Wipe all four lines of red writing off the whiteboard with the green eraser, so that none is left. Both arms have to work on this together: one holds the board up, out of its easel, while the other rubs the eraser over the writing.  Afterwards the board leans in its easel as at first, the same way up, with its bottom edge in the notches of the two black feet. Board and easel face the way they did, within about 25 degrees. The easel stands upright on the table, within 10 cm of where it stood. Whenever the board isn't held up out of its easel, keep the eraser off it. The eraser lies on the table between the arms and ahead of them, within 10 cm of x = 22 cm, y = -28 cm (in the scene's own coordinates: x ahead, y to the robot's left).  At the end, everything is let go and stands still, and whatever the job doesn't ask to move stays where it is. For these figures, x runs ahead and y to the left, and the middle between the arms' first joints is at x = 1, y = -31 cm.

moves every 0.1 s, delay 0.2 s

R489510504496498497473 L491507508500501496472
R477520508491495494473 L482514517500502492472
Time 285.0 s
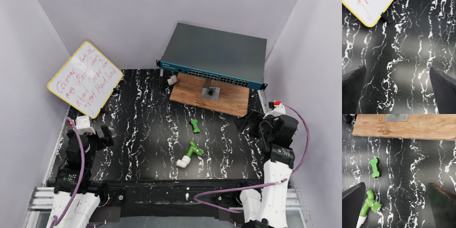C560 R582683347482545588592539499090 L427686337490536593599491515091

R460535513485492489481 L469524530501503487481
R454546517480492485500 L467527542504508484500
R454550520479494482500 L471525550508515482500
R457547523480496481500 L472518555512517482500
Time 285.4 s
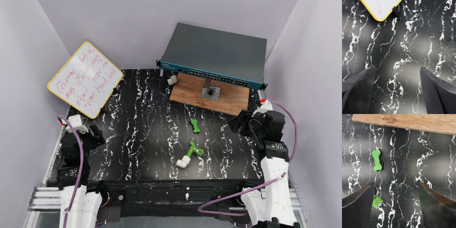C560 R571690348475554580594534507064 L417694340485542589595482525063

R459540527483497480500 L470510557516517483500
R458535529484496481500 L466504558519516485500
R455536528484495481500 L462502558519513486500
R454538526484495482500 L456493560521511488500
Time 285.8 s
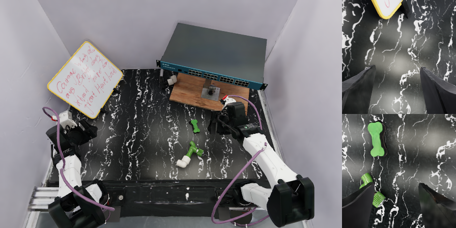C560 R553709352477578558597518514064 L406712353502550586588458522063

R460534521486496484500 L459485556521509492500
R468528516487497486500 L464484547518508494500
R484514509492500490500 L478480530515507498500
R495502505497502494500 L488477519512506501500
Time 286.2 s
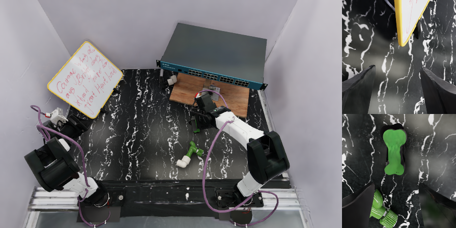C560 R537723360486590541597505523064 L394722367516543589578440515063

R503497500499503496500 L494478510510504502500
R504495501500503498500 L496480507508503503500
R502494502 L495483506507502503500
R501494503 L495484506506502503500
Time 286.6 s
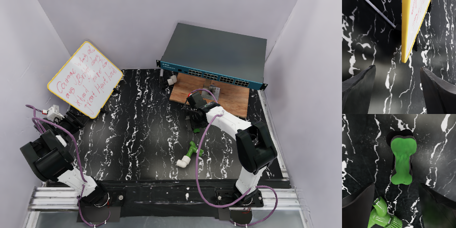C560 R535726361491593535597501524064 L391721372520536591577437509063

R501494503 L495486505505502503500
R500495502 L495489504504501502500
R500497501 L497494502
L499498500
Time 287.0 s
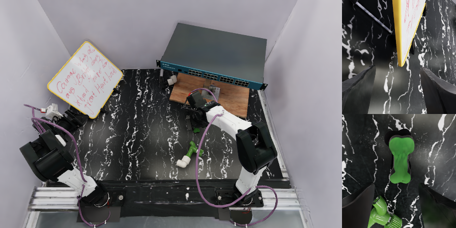C560 R535725361492593536597500522064 L390718373521532592578437505063

hold
hold
hold
R499505503498500500500 L502502506503504498500
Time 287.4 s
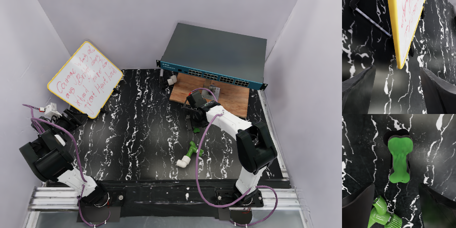C560 R535725361493593536598499521064 L390717373521531593578438503063

R499511506495500499500 L504503513506509496500
R500519508493501498500 L507505521509513494500
R501528507490501498500 L509508524510515493500
R503532502488501497500 L513506523511515493500
R504530501489501498500 L513502522512514494500
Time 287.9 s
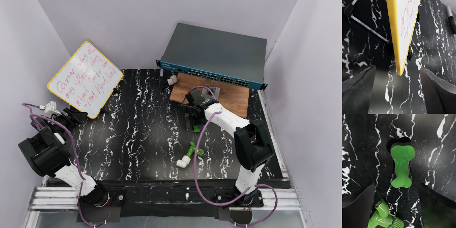C560 R534726364493594535598499521064 L389717377528525593576435495063

R503523501491501499490 L514499519510512496482
R503519499493501500490 L514498516508510497482
R503514498494500501493 L512498510504507498487
R503511498495500501500 L509499506502504499500
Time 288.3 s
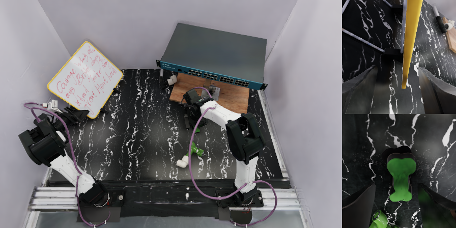C560 R534733365496596528598498521059 L390719383539514591570432480052

R502509498496500501500 L508503503
R502509497496500501500 L507505503
R502509497496500501500 L507506502
R502509496496500501500 L507507502
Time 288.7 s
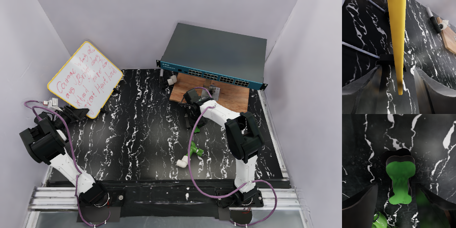C560 R534733366496596527598498520055 L391717384542510590570433475045

R502508497497500500500 L506507502
R502506497 L503506501
R501503498 L501504500
R501502498
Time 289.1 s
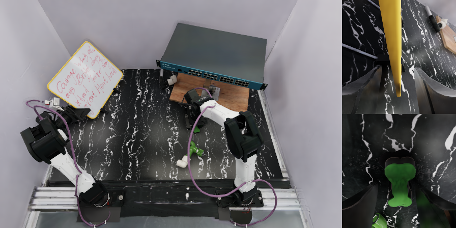C560 R535735365496597524598499520055 L393718385544511589569432474045

R501501498
R501501498
R501501498
R501501498
R501501499
R501501498
R501501499
R501501499
hold
R501501499499500500460 L499500500500500500460
R501501499500500500460 L499501500500500500460
R501501499500500500460 L499501500500500500468
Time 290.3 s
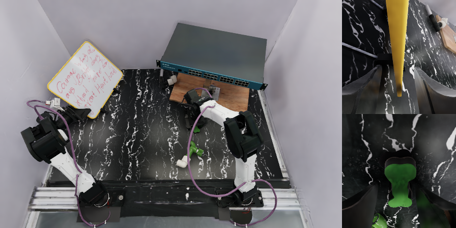C560 R535735365496597524598499520049 L393719385544511589569432475039

R501501500500500500478 L499502500
R500500501500500500478 L499502500
R500499501500500500478 L499502500
L499502500
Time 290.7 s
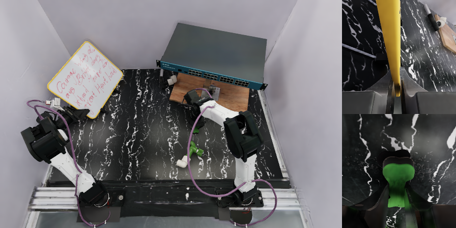C560 R535736364496597523598499520023 L394718385545510589568432474004

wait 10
R499499502
R499499502
R499492500 L499497501503500499496
R499484497 L498492501506500498496
R499475492502500501490 L498485501507500497496
R499466487503500501490 L498479500507500497496
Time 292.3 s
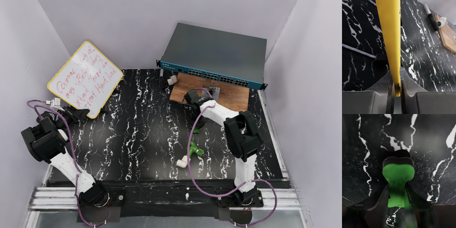C560 R535736364496597522598499520023 L394718385545510589568432473004

R499458478506500502490 L498469500506500498496
R500452471509500503490 L499460499506500500496
R500453462510500503490 L506450492505502502496
R501458458510501502490 L514439485505503502496
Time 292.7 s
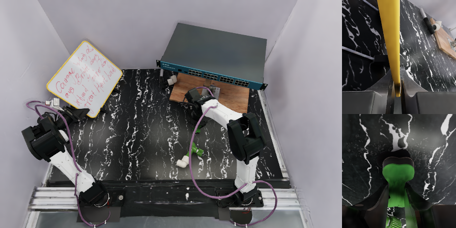C560 R536729362496597523598499520023 L394717386545506589565429472004

R500460462510501503490 L529441468504506503496
R500460466510501503490 L543447454505509505496
R497456474510499505490 L552458444504512506496
R494454478511498506490 L556467440504514507496
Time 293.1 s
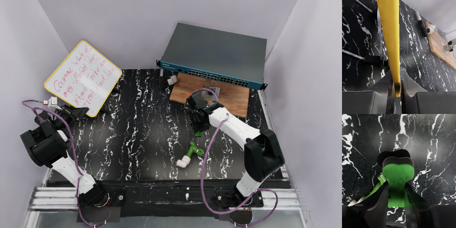C560 R535716351492594532597501523023 L397710381543509590562425478004

R491453484511496507490 L558471439504516507496
R487450489511495508490 L559473438504517507496
R484445495512494510490 L560475437504518506496
R482441498513493511490 L562477437504518504496
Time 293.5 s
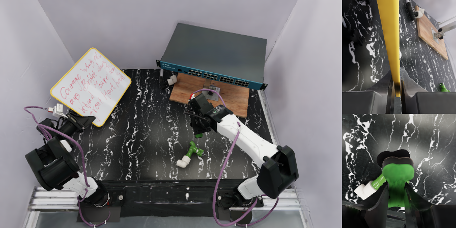C560 R533703345485590540596503528023 L411705364547515587561423480004

R481441496513491512490 L564481435503519502496
R480441494513490512490 L566484434501519500496
R479441494513489512490 L567485434500519498496
R479440494513489512490 L569485433500520497496
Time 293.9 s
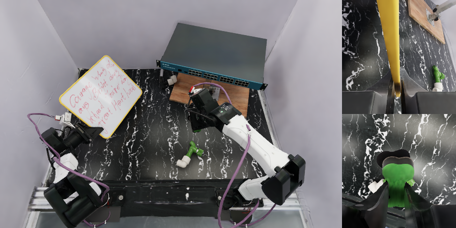C560 R528688346475584548594508533023 L425700348551521584564426479004

R479440494513489512490 L573484435500522495496
R479440493513489512490 L573481437499523493496
R480442492513489511490 L574474445499526492496
R481444492513489511490 L573469451499526492496
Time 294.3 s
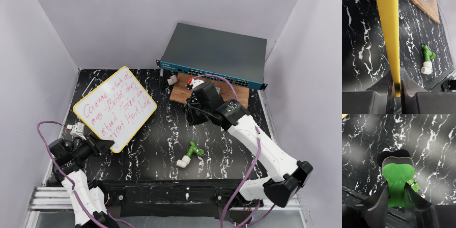C560 R523673346463576554590513542023 L442698330559526576563427476004

R484452492511490510490 L566464463499524492496
R487460493510491509490 L556460474499520492496
R490473493507493506490 L540458491503512493496
R492481494505495505490 L530453502509506493496
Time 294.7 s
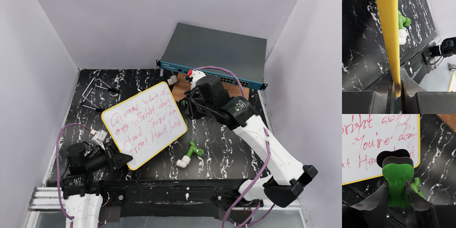C560 R518659346453566558585515551023 L465695312581529552552423463004

R494486494504496504490 L518452512514501492496
R494488495504497504490 L511452513518500491496
R494488496504497504490 L506453512520500490496
R494488496504498504490 L506453510521501490496
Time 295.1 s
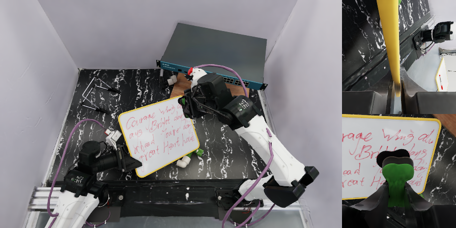C560 R518656346451565558583516553023 L474695308584537540550419469004

R495488497504498504490 L506453507521503490496
R497488498504499504490 L507454506521504490496
R498489500503500503490 L507456505521504491496
R499492501503500503490 L506463504518504492496
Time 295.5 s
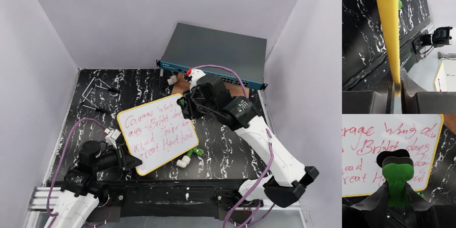C560 R517656344449564558582516555023 L474694310583535543550419470004

R498496502 L505473503514504494496
R499499502 L504483503510503496496
R499502501 L502490504507501498496
R500503500 L501494505505500499496
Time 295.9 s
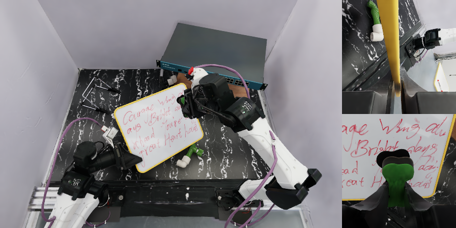C560 R516653344447560559581517556023 L475685310586525544544420459004

R500503500 L500497505503499500496
R501504500 L500500503
R501504500 L499502503
R501504500 L499503502
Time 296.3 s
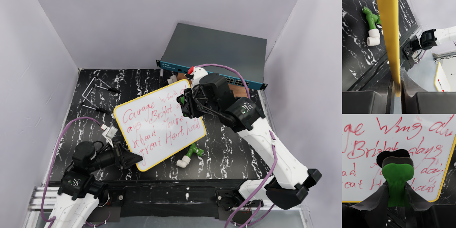C560 R516652345447560560581517556022 L475683310587520544541422454004

R501504500 L499504502
R501504500 L499503501
R501503500 L499502501
L499502501
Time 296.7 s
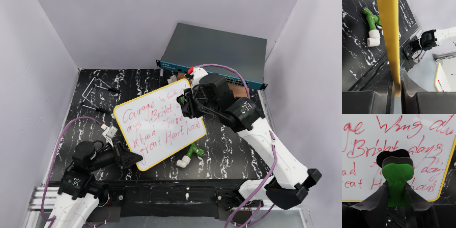C560 R516653345447560560581517556022 L475683310587521544542421454004

L499502501
L499502501
L499502500
hold
hold
